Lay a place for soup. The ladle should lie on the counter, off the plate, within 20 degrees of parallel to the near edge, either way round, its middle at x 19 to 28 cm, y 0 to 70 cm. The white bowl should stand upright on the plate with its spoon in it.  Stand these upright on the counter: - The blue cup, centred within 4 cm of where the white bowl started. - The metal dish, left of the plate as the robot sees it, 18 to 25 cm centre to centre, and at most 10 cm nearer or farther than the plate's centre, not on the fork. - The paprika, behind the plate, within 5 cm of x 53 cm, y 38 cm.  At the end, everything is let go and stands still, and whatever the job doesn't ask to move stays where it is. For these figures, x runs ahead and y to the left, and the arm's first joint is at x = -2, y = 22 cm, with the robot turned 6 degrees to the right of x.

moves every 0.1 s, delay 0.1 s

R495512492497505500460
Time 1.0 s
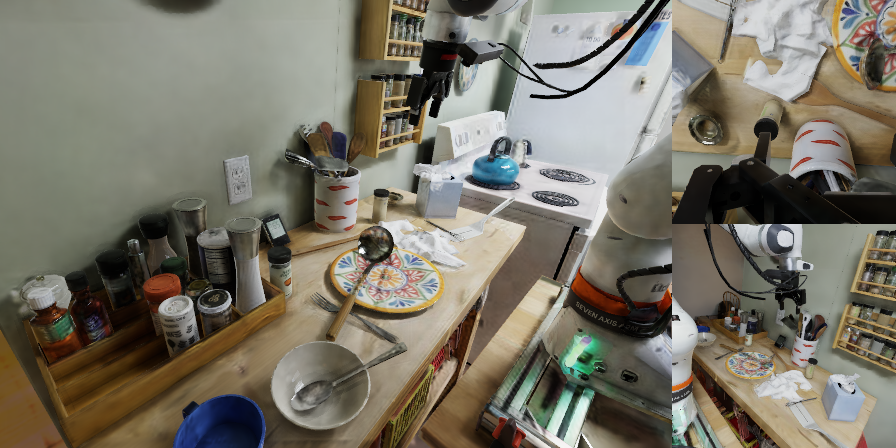C526 R551532448497598518434512426088e634457346

R489524485493511500460
R487528482492513500460
R483534478490515499467
R481536476490516499476
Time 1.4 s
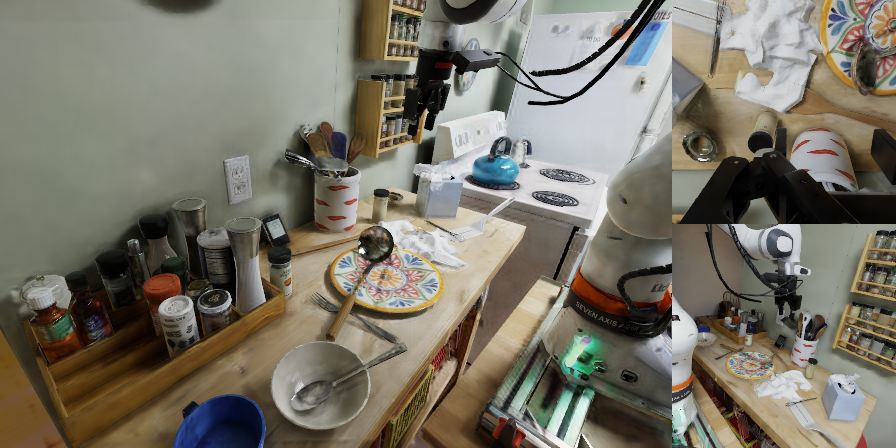C526 R549538444498599513428508431061e632457348

R483532478491515500486
R482533477490516500495
R481534477490517500500
R483530479491516500500
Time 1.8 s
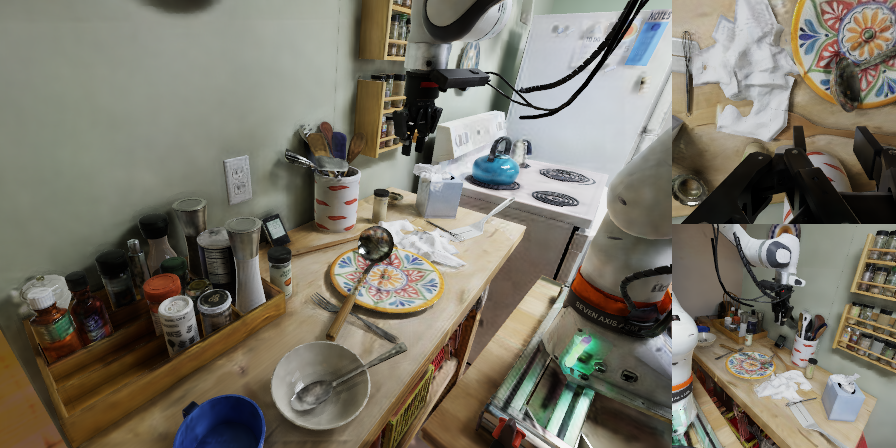C526 R545549437501600502418502443042e627455352

R481532478491516500500
R480533476490518500500
R482529478491516501500
R481530476491516500500
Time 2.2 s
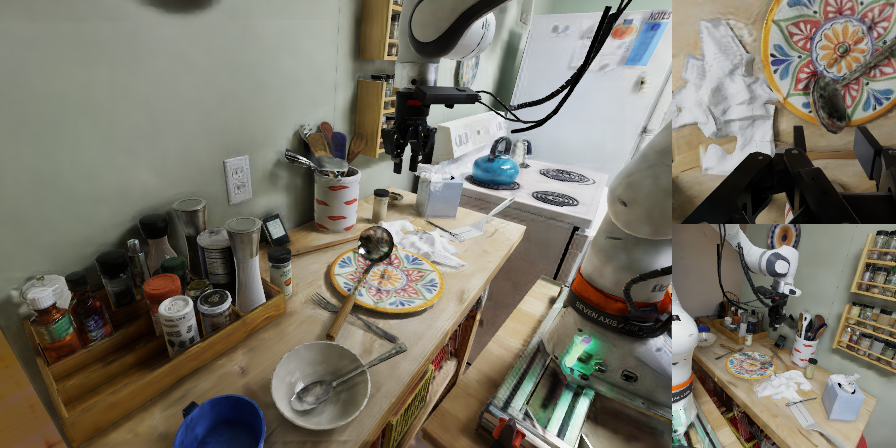C526 R541557431502600493411499455042e623455356

R480531474491516500500
R480530474491516500500
R479531471491516500500
R479531469491516499500
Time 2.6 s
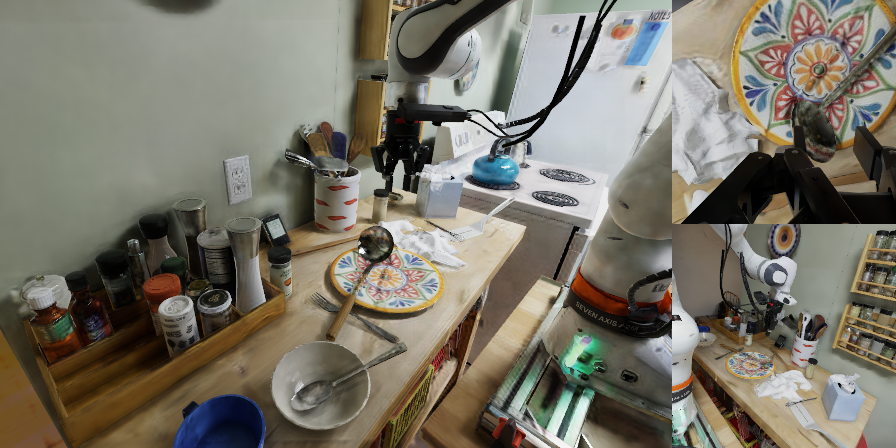C526 R536566423501599484405496468042e618455360

R479531469491516499500
R478531467491517499500
R478531466491518499500
R480528468491517499500
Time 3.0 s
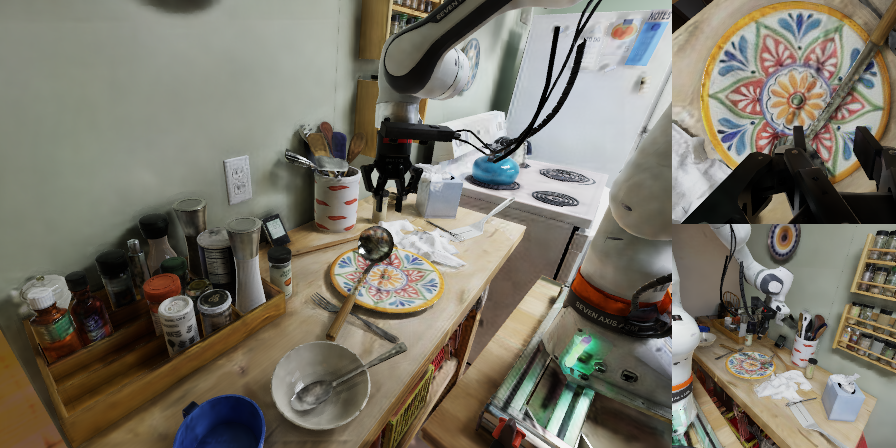C526 R530577413499596473401495485042e613455364

R480528467490517499500
R479528467489518499500
R481523473491516499500
R480524472492516499500
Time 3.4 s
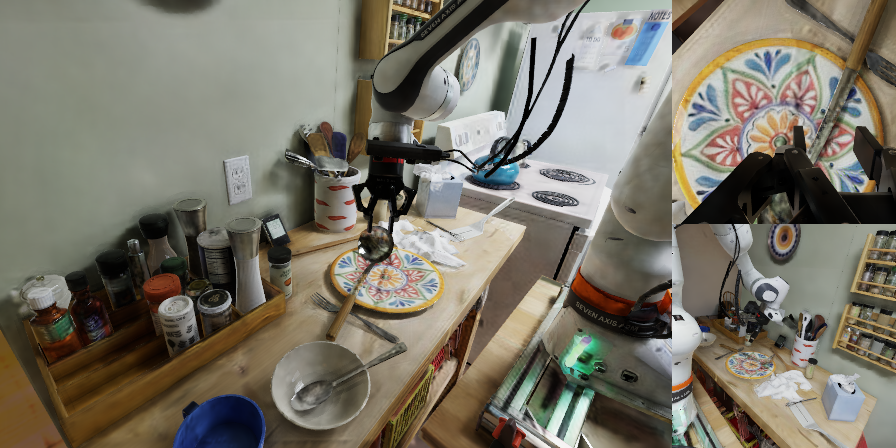C526 R525585403495593464400495501042e608456368

R478524470492517499500
R478524469492517499500
R478524469490518499500
R479522472490518499500
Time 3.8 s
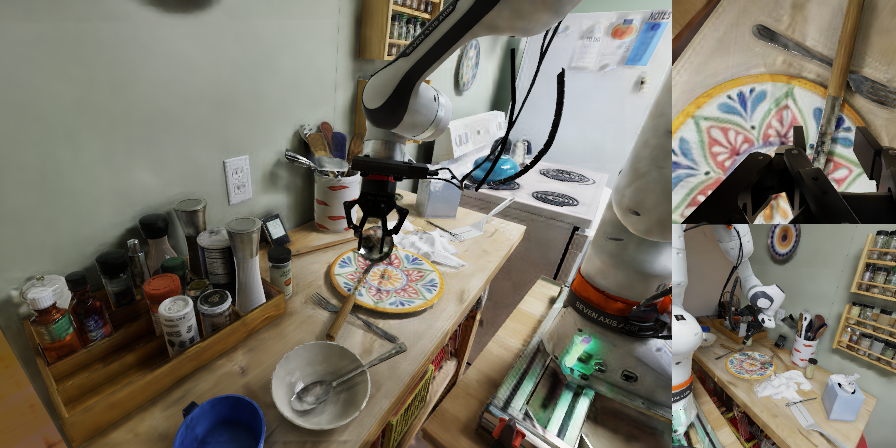C526 R519591394490590457401497516042e603457371

R481518477491516499500
R485517482494512499500
R487515485496509499500
R489513487497507499500
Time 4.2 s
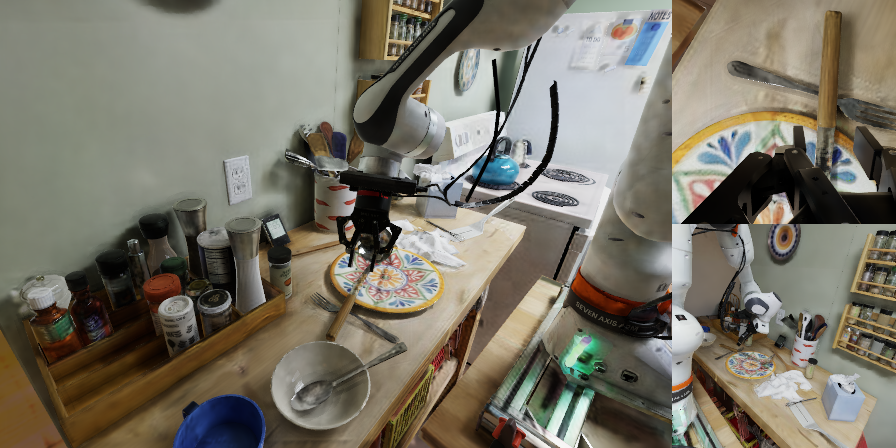C526 R515596389485586452404499527042e599458374

R490511489498506500500
R491509491499505500500
R492507492499504500500
R493507492499504500500
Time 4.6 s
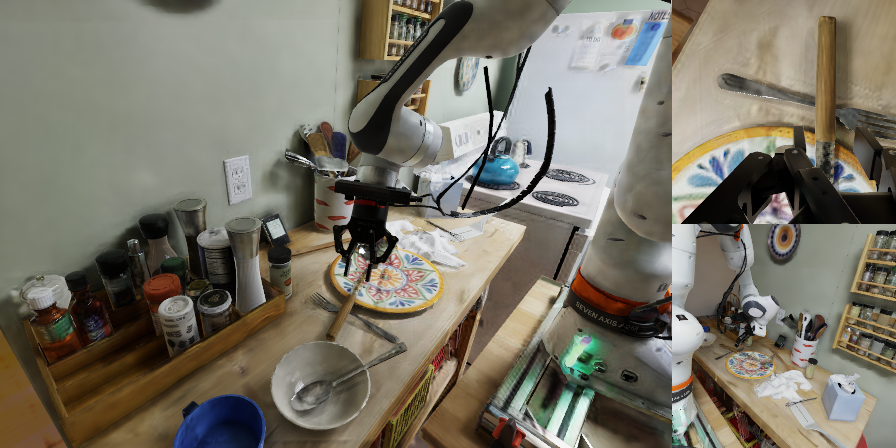C526 R513600386484585450405500531042e596459375

R493507492499504500500
R493507493499504500500
R495505494499503500500
R496502496
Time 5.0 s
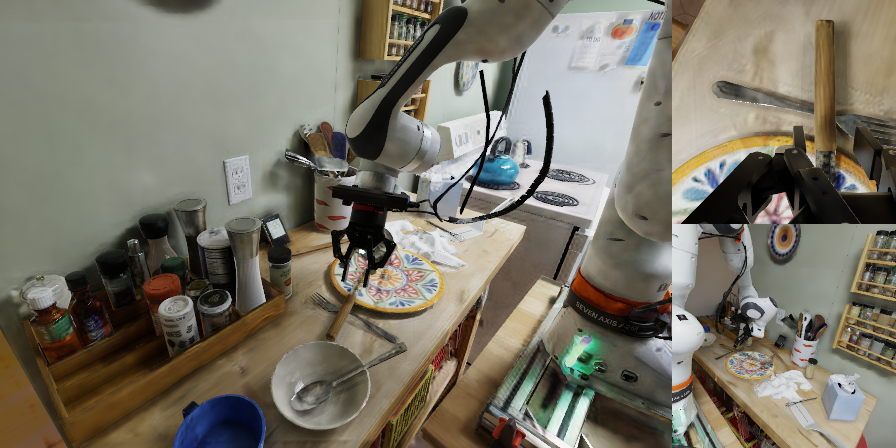C526 R512602384483585450406500533042e594460376

R496500498
R496499499
R496499499
R496499499
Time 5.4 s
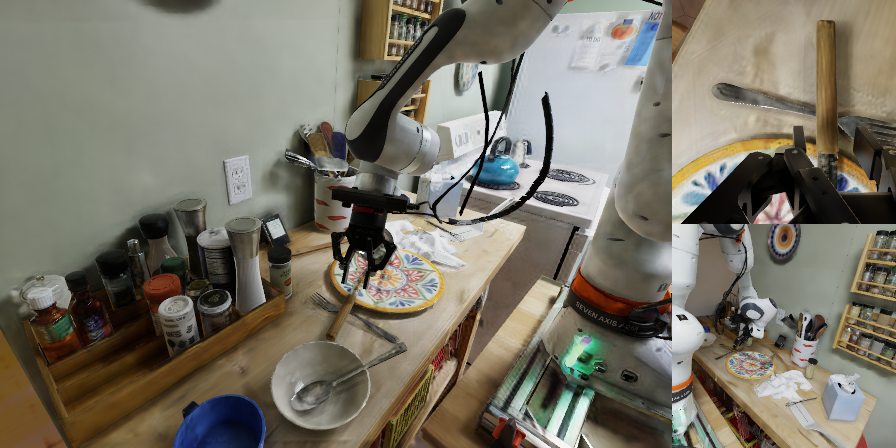C526 R512602383483585450406501534042e594460376

R496499499
R497500499
R498500499
hold
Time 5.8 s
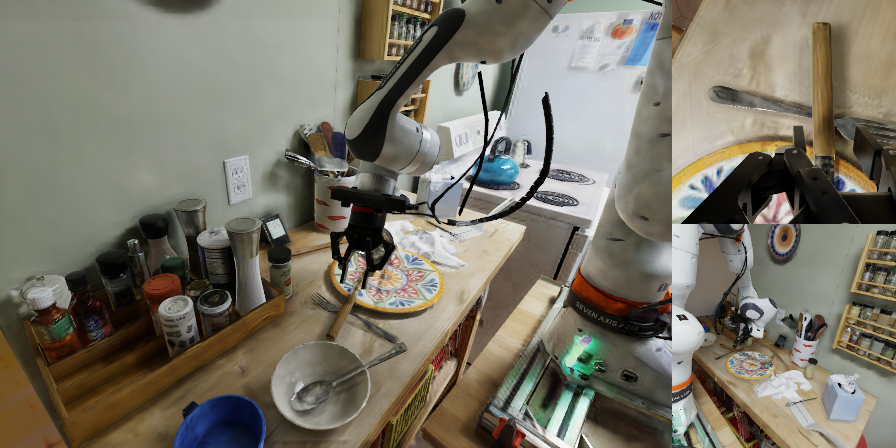C526 R511602383482585450406500534042e594460376

hold
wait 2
R496509496
R494516492
R492520490
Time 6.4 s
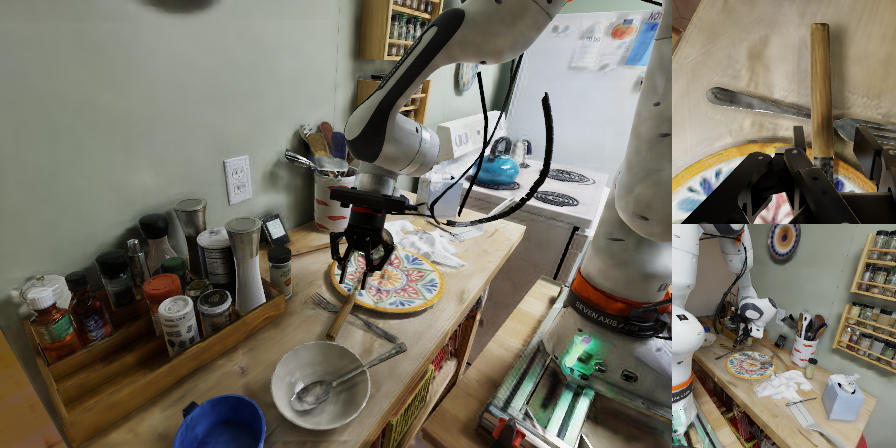C526 R511603382481585450406500535042e593461376

R493522490
R494519492
R494516494
R495512496
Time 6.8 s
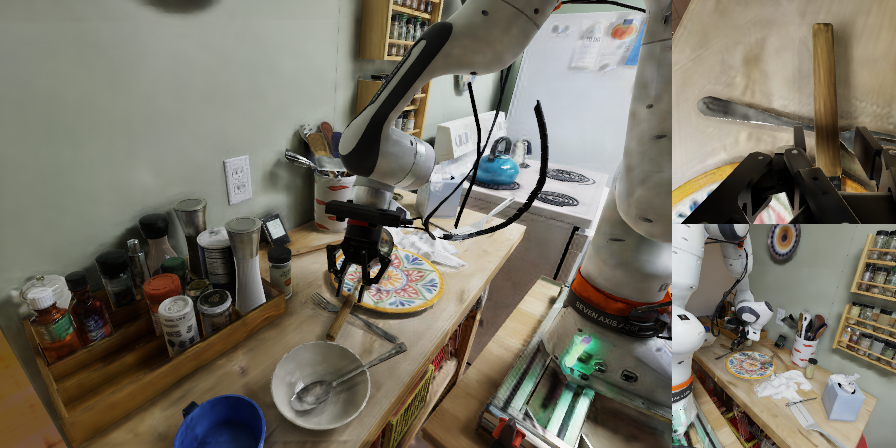C526 R510609379482585450407502536042e589463378

R495510497500497502500
R496509497500497502500
R497508498500497502500
R498506499500498502500
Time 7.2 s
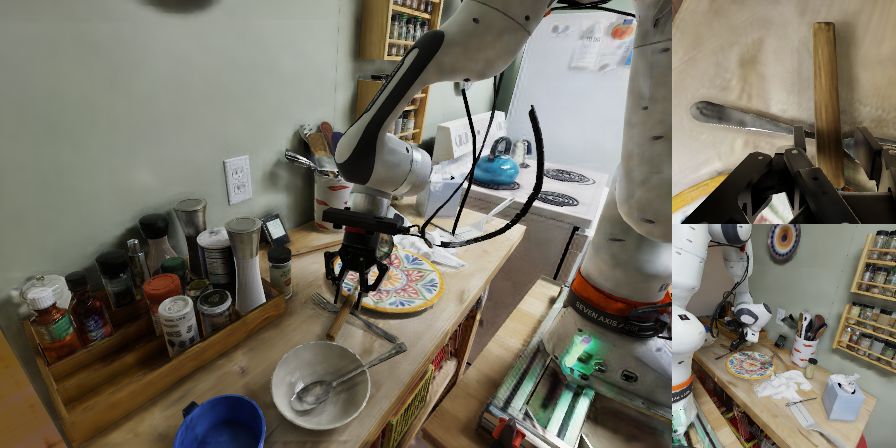C526 R509611378482585450407502536042e587464379

R498504500500498502500
R498500500500497502460
R498497500501497502460
R498497500501497502461
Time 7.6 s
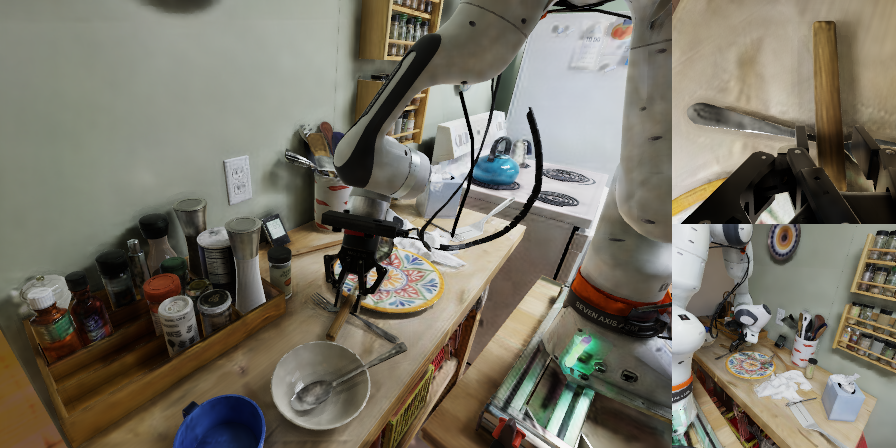C526 R508612377482585450407502537034e586465379

R499497501501497502470
R500498501500498502480
R501498502500498502480
R501498502500498502480
R501498502500498502490
R501498502
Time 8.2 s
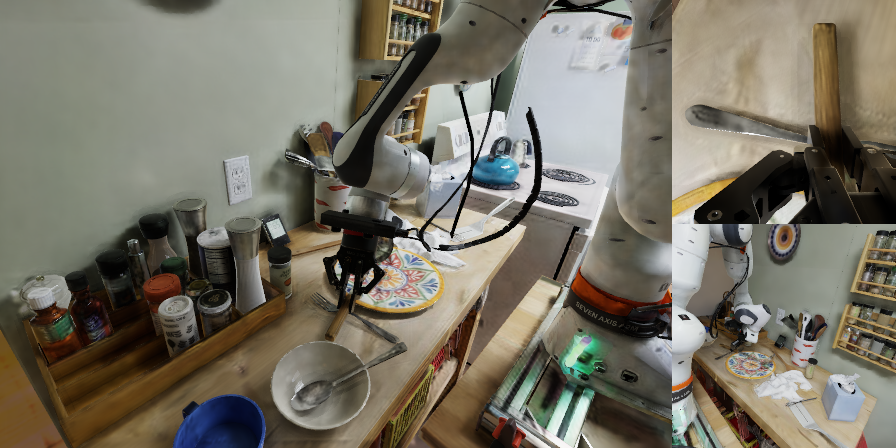C526 R508612377482585450407502536019e586465379

R501498502
R501498502
R501498502
R501498502
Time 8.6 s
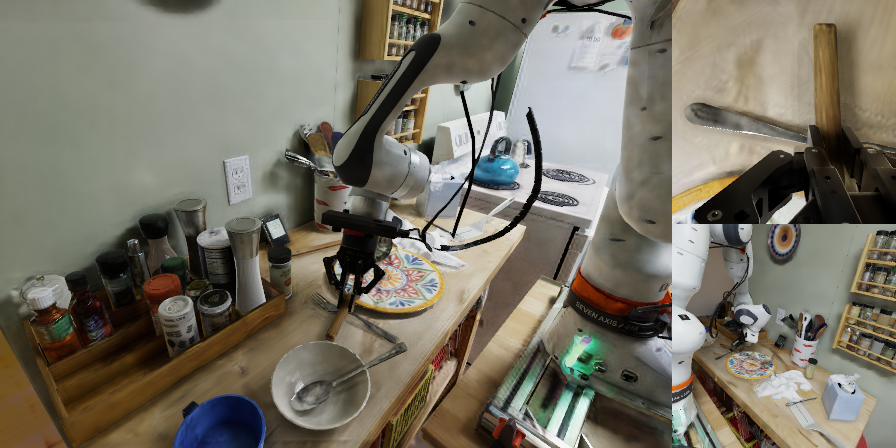C526 R508612377482585450406500535019e586465379

R501498501
R501498501
R501498500
R501498499
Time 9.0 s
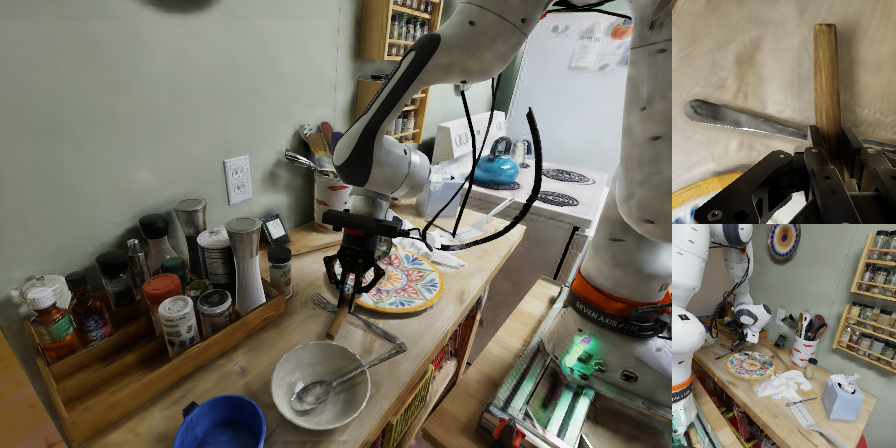C526 R508612378481585450406500535019e586464379

R501498499
R501498498
R501498498
hold
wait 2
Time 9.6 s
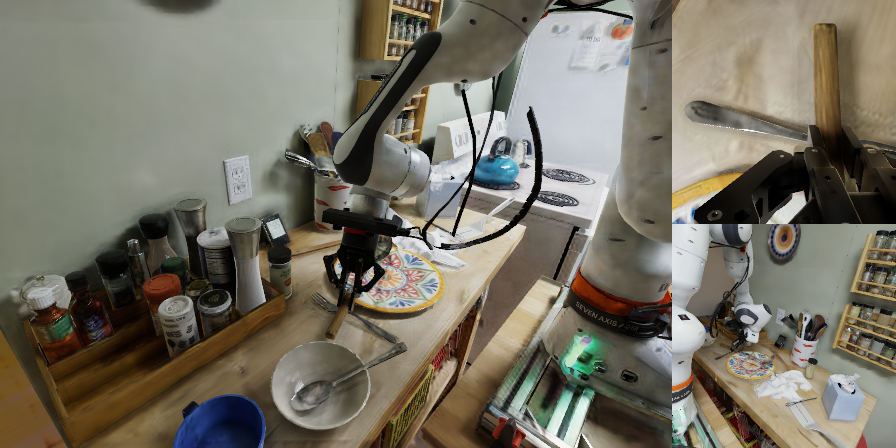C526 R508611377482584450406500534019e586464379

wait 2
R502490500
R503478500
R513470506501501500490
R525465511502502499490
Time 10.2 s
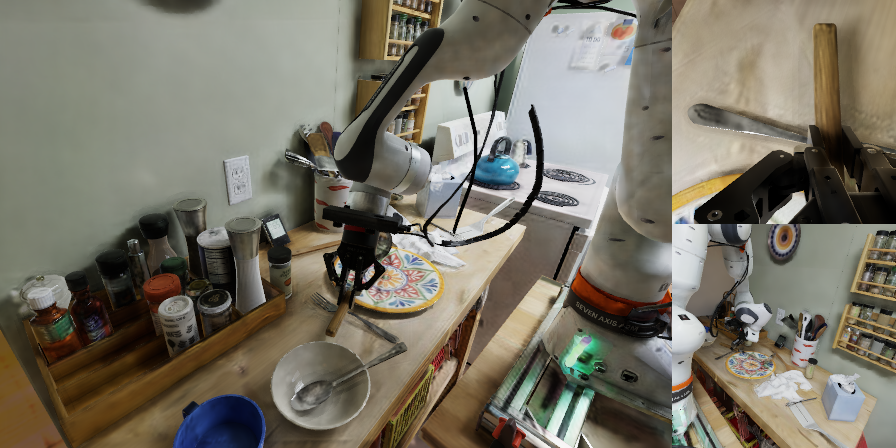C526 R508608377481584449406499534019e589463377

R538469516503503499490
R546475519503504498490
R550479520503504498490
R539486515503502498490
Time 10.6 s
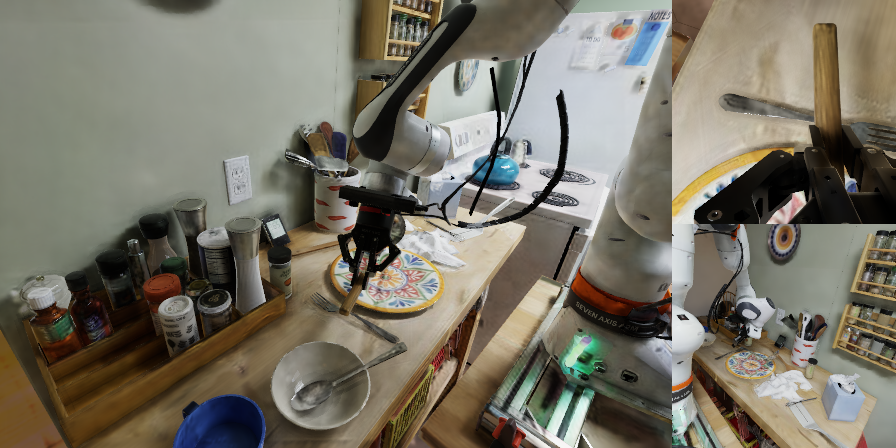C526 R518600383478584450408499538019e599458372

R539490516503503499490
R540494517503503499490
R545495521503504499490
R537496518502503499490
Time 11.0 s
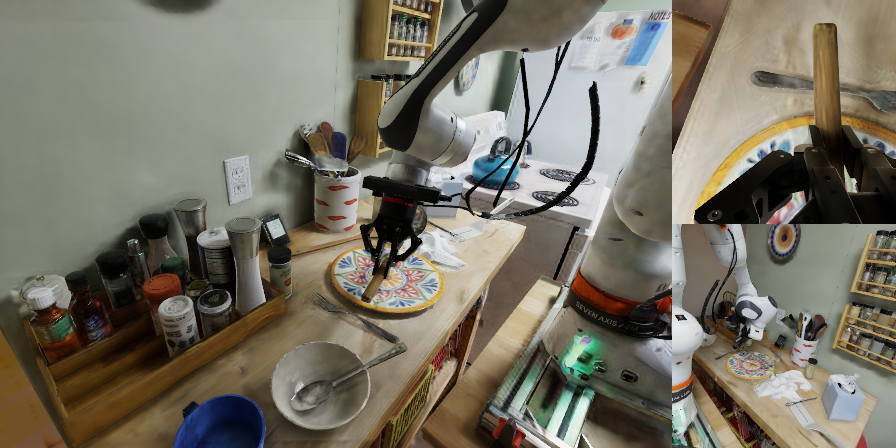C526 R528597387477585453410499543019e607456367

R538497520502504499490
R539498521502505499490
R543500524502506499490
R536500520502504499490
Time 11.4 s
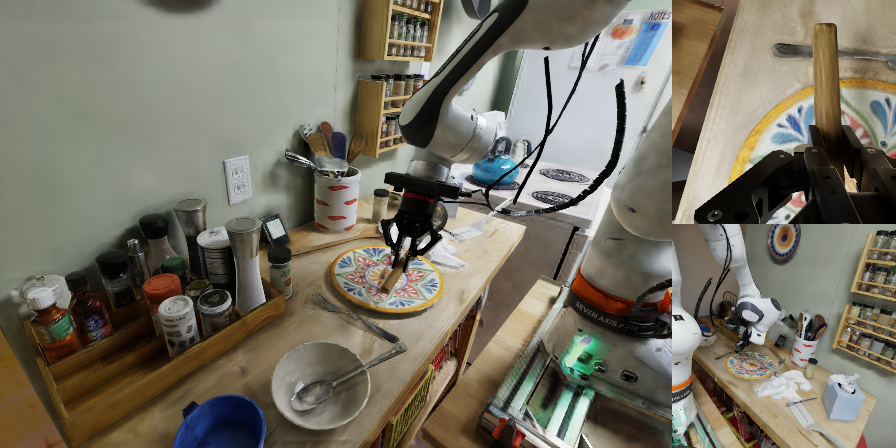C526 R537597392474585454413500549019e612455365

R537500521502504499490
R538501522502505499490
R542502525502506498490
R535501521502504499490
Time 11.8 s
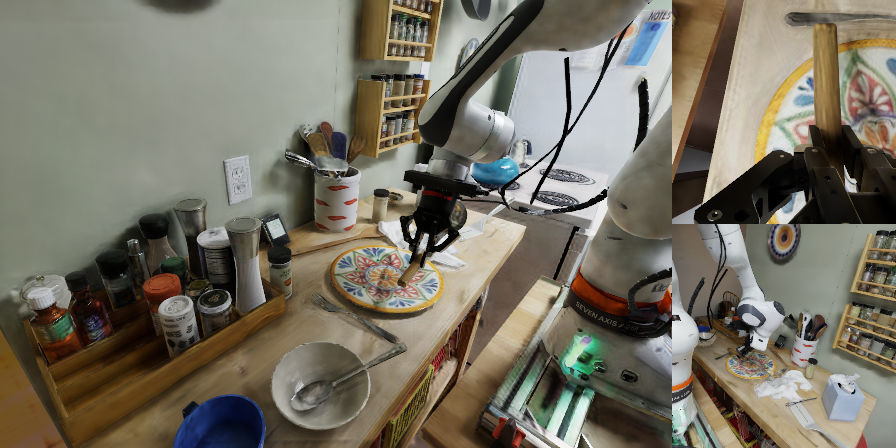C526 R548598398472585456416500555019e617455363

R536502521502504499490
R538503521502504499490
R543505524502505498490
R536504520502503499490
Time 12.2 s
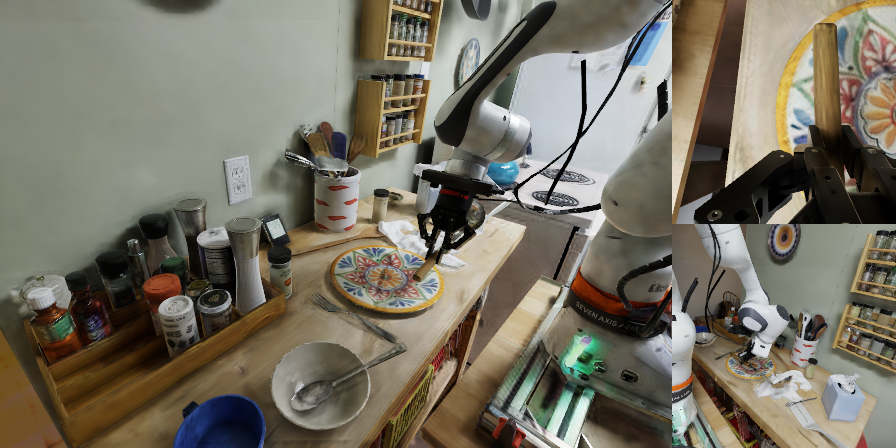C526 R560599405469586459421501561019e620455362

R537506520
R539508519502498500490
R544510521501496499490
R537510518501496499490
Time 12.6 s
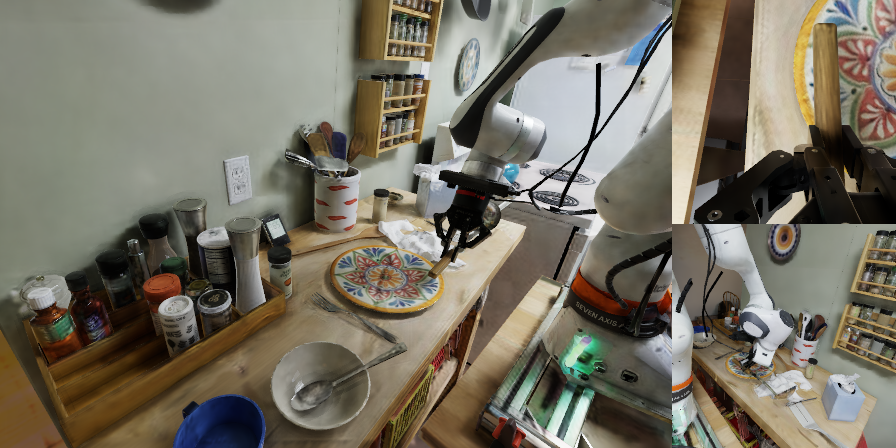C526 R569600409468586460422500563019e621455362

R536514518500496499490
R534516517500496499490
R534518517500495499490
R528516516500496498490
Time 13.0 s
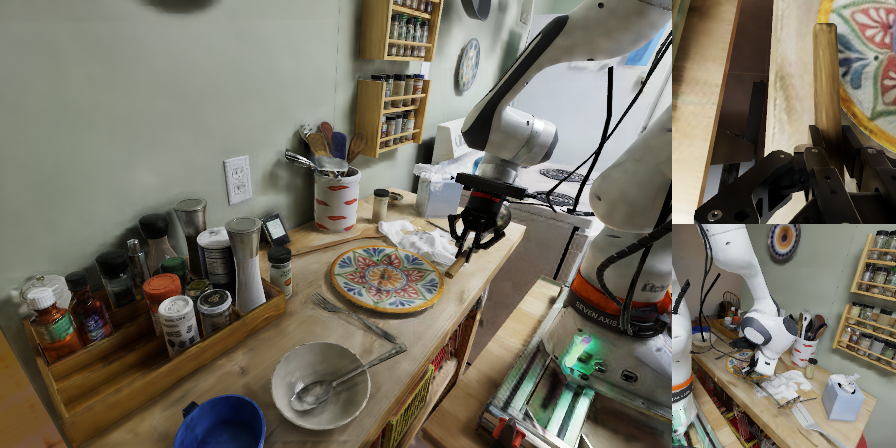C526 R579603412467585460421499562019e621455365

R522518516500496498490
R516519515501497498490
R514520515501497497490
R512520516501498497490
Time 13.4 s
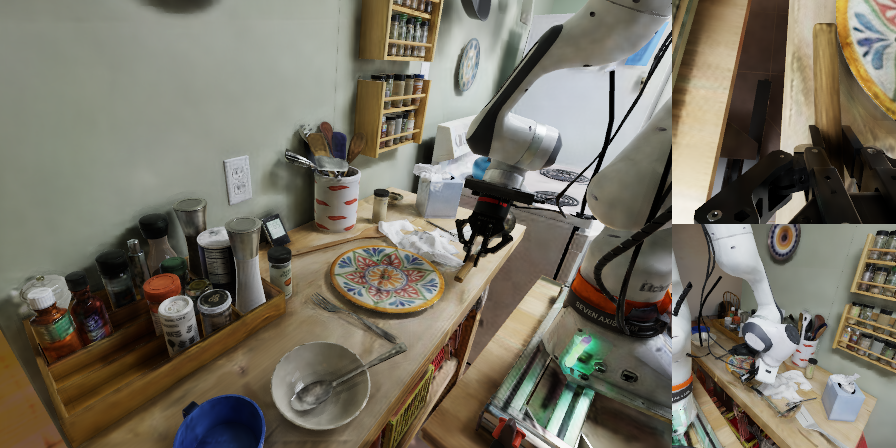C526 R583606412468585458420499561019e620455369

R510517516502498498490
R508516515502498498490
R506516515
R505517514
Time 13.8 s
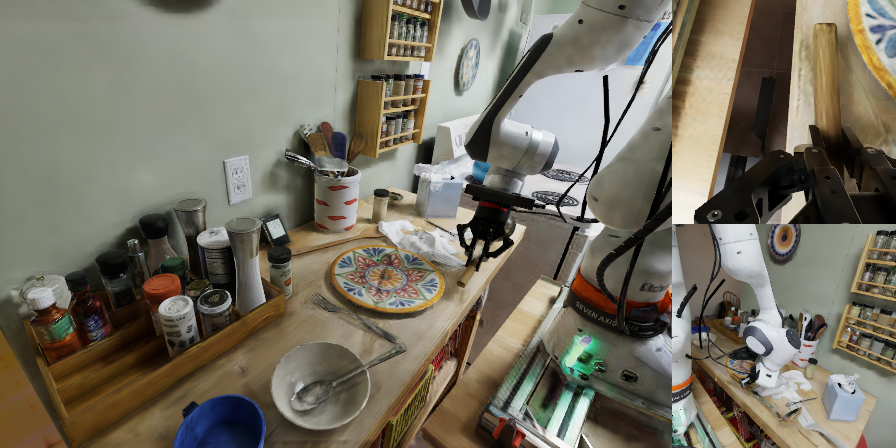C526 R585609413469585457420501560019e618455373

R504517514
R504515514
R503512513
R502510513
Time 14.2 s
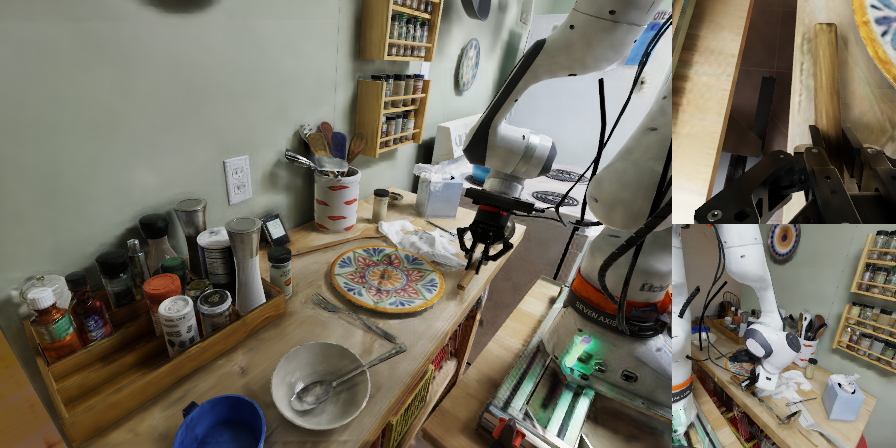C526 R586611413469585457420501560019e616456376

R502508513503499499490
R502508513503499499490
R502508513503499498490
R502507510
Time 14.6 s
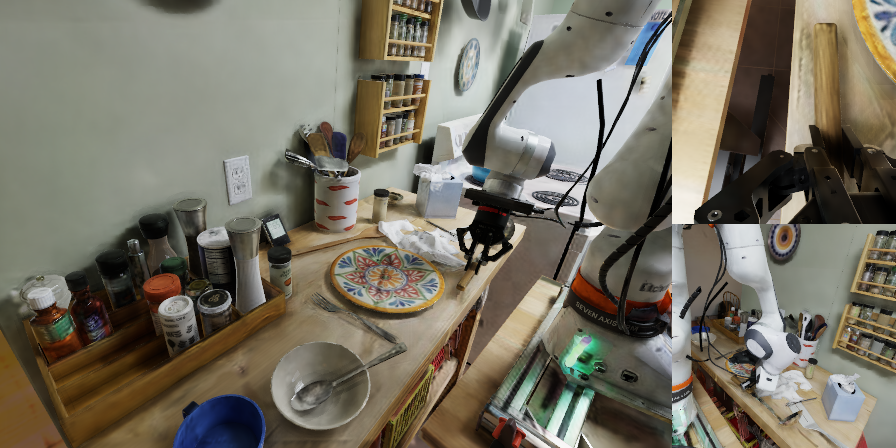C526 R586612415469586459420500560019e615456378

R501505507
R500503503
hold
hold
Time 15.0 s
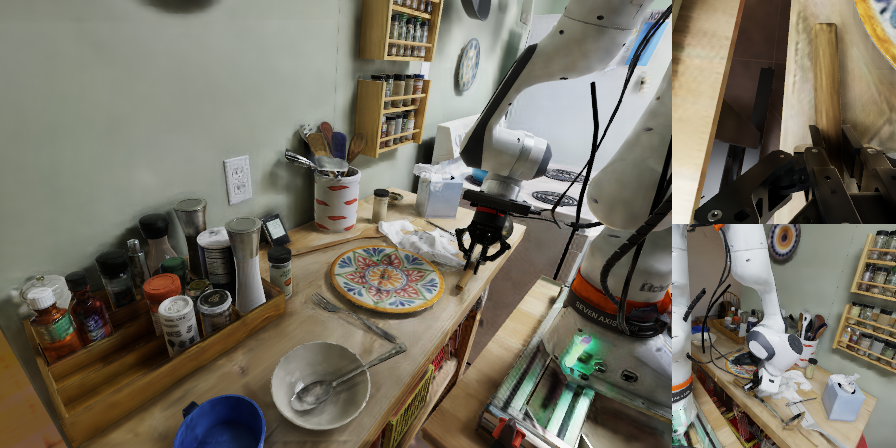C526 R587614417470586459419500559019e614457380

hold
hold
hold
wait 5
R500498499500500500517
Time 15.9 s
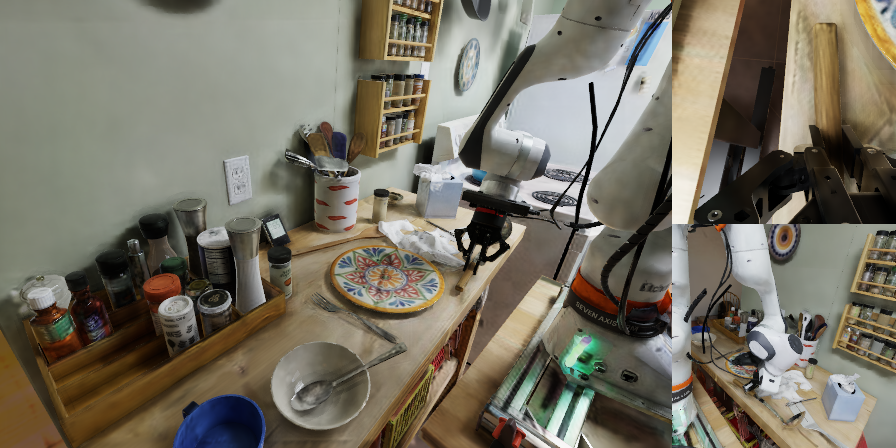C526 R586614417471586459419500559019e614457380

R500498499500500500517
R504487506500500500517
R509476512499500500510
R512472519502498501500
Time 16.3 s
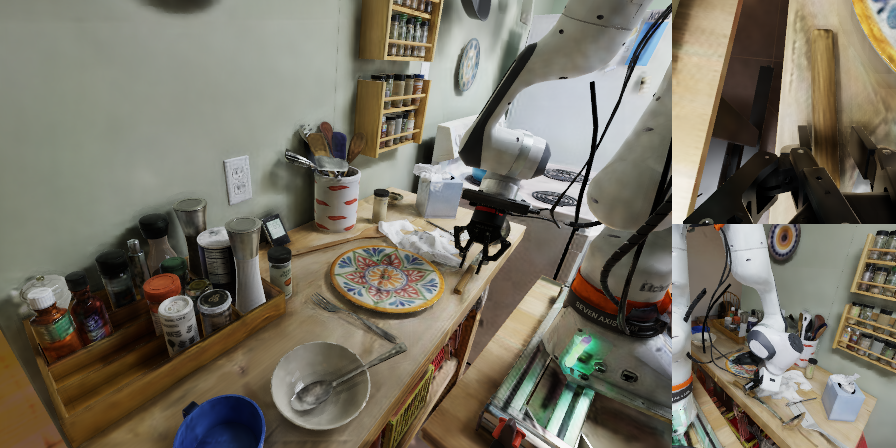C526 R586612418471587460418500558037e615456378

R514471525504496502500
R516473531507494502500
R517475535508491502500
R517478536509490502500
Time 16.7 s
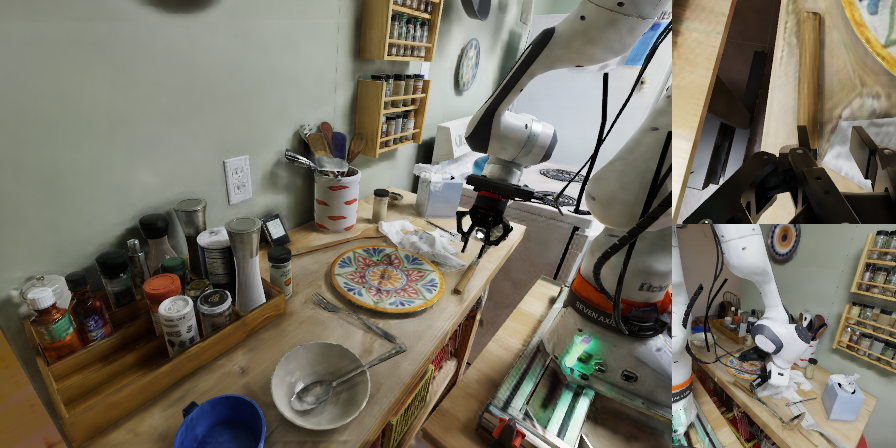C526 R589606426472589465416495555037e619455373

R518479538509488503500
R519479540510487503500
R520480540510486503500
R520480542510486503537
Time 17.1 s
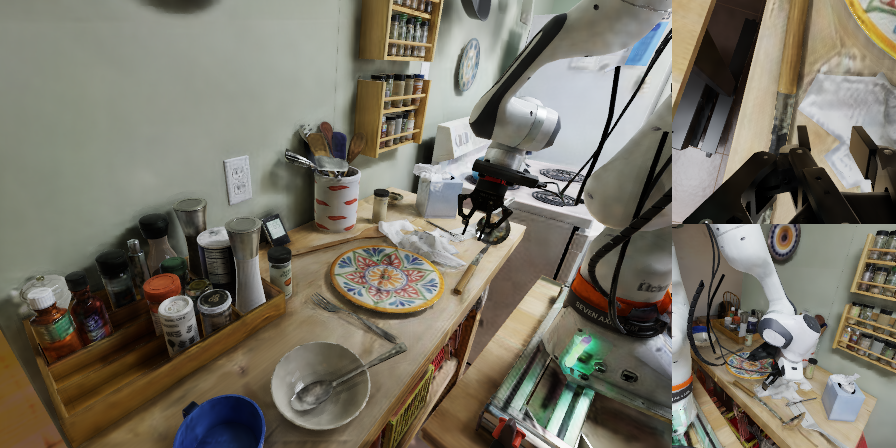C526 R592598439473593475411485543037e621455370

R520480542511486502537
R520481542511486502534
R519480543511486502525
R519480544512486501516
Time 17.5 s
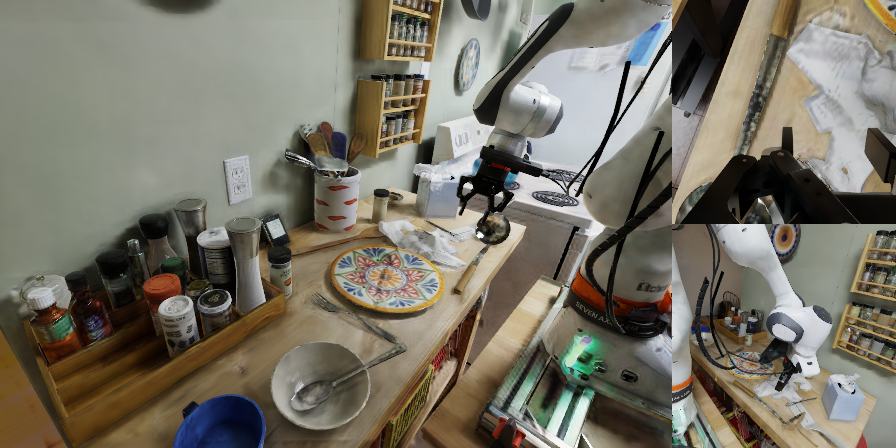C526 R595592450472595483407479531062e622455369

R519481545512486501507
R518476552514484501500
R517472559516482501500
R515469564518482502500
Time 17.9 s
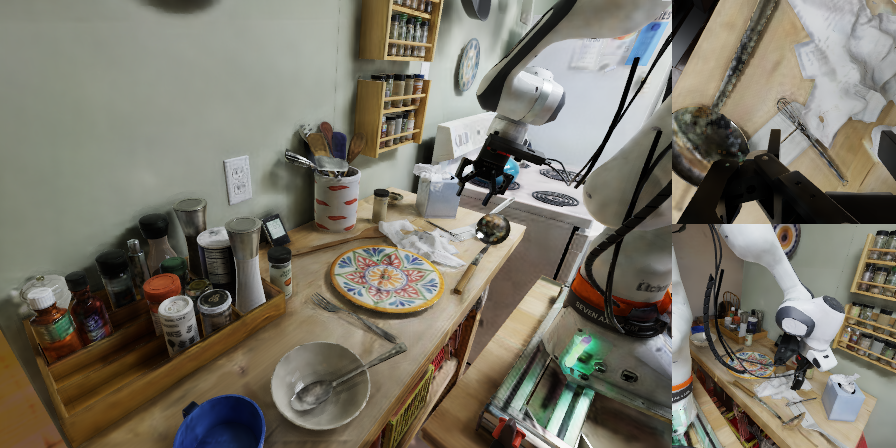C526 R597583466471596495405472513074e623455370

R512468566519482502500
R507469567519482503500
R504470567519482504500
R500470568519482504500
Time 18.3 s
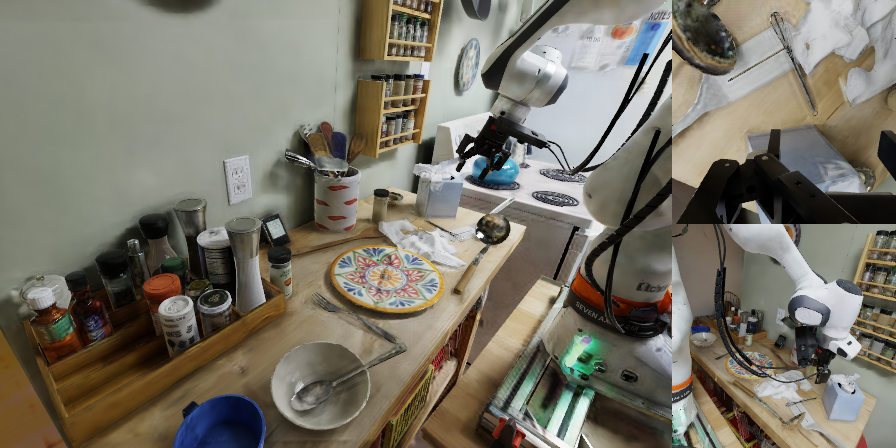C526 R598571482467594509406468493074e623455370

R497469570520482503500
R495468571520482503500
R492467571520482502500
R492467571520482502500
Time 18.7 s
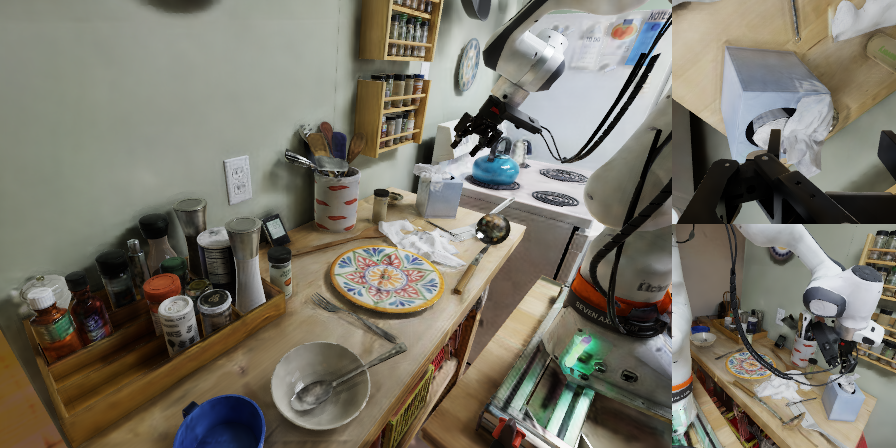C526 R595556502458588524411467468074e621456375

R492467570521482502500
R493468567521482502500
R493469565520481502500
R493469564519481503500
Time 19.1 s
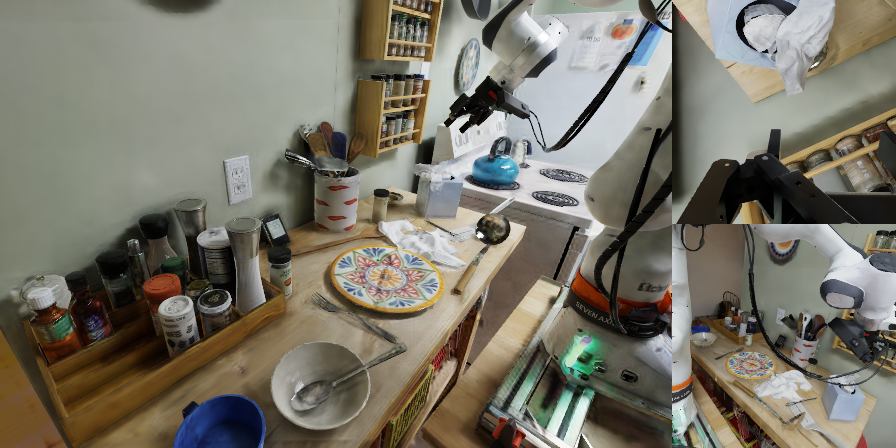C526 R592542519450578537419473448074e619457382

R493467564519481504500
R495465566519482506500
R496464567519482507500
R498464565519481507500
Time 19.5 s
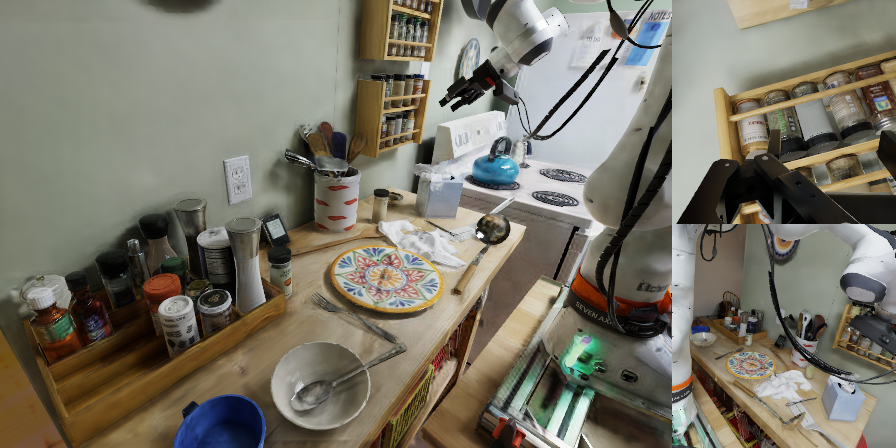C526 R588527534437565542431478431074e617460390

R499465564519481507500
R499467562519481508500
R498468561520481508500
R497476555520481508500
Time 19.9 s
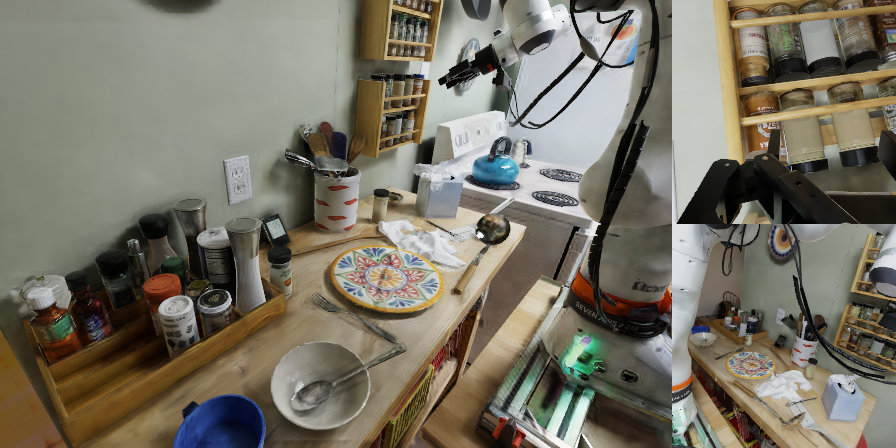C526 R587512546426552543443485419074e616465401

R497482550520481508500
R495494542515485505500
R494503536510490503500
R493508530506493501500
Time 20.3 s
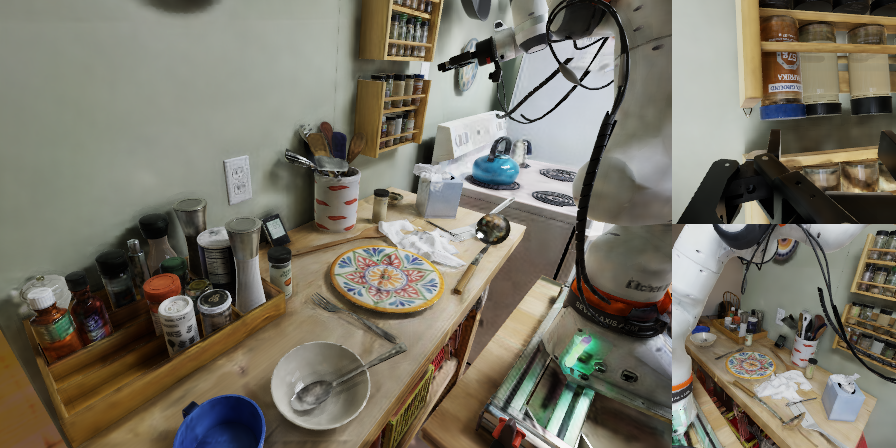C526 R585502557416537539456495410074e618472413

R492509524504495500500
R494510520503495500500
R496511518502496500500
R498511517501496500500
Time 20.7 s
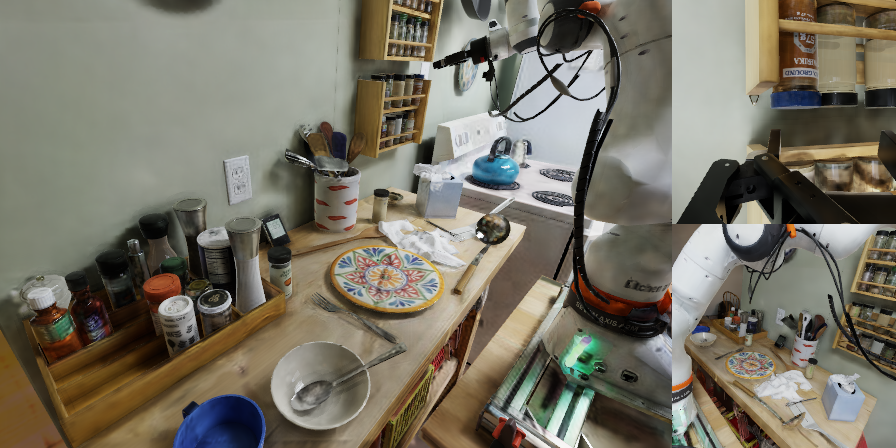C526 R581500562414535538459499409074e618477418

R499512516501497500500
R499513515
R500514512
R501515510
